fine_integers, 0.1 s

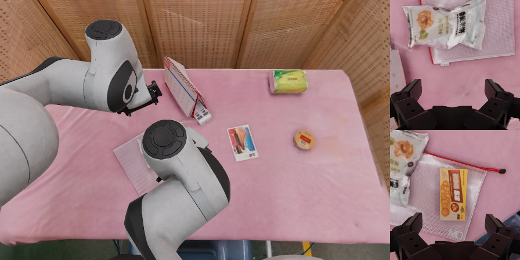R 352 25 192, 0 0 -100, -62 -79 0, 85. L 572 164 189, 0 0 -100, -49 87 0, 85. Camera 242 -29 835, 37 2 -93, 4 -100 -1
35175,2489,19231,29676,-10284,-17,8493,57175,16391,18880,-8002,30344,61,8490

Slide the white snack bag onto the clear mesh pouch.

34964,2291,19042,29682,-10267,-21,8500,57271,16345,18909,-7948,30332,41,8483
